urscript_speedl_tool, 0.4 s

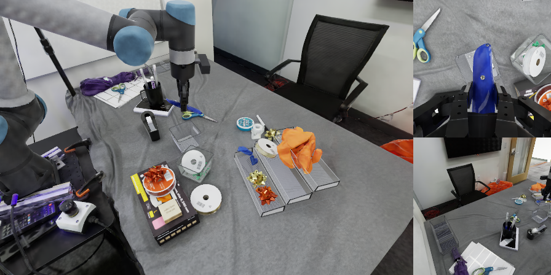R -105 412 623, -11 99 -2, 16 0 -99, 30. Camera 624, -4 68 73, 100 6 0

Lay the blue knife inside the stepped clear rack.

speedl(in_tool([0.121, 0.171, 0.024, -0.14, 0.21, -1.05]), a=5)
rq_move(255)
